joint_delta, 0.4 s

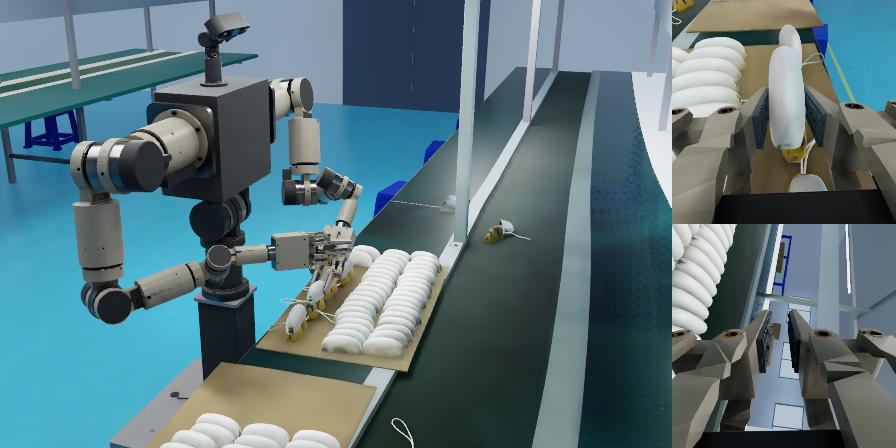R joints 95 -82 37 101 -40 -17 130, 396 -105 196, 74 67 -6, -5 14 99, 13. L joints -100 -110 146 -89 -29 63 35, 324 -93 69, -1 -84 -55, -100 0 2, 27. Camera 948 -1674 861, -32 88 -34, 94 34 0

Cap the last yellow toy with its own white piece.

R500500500500500500500501 L513515516505500474501473
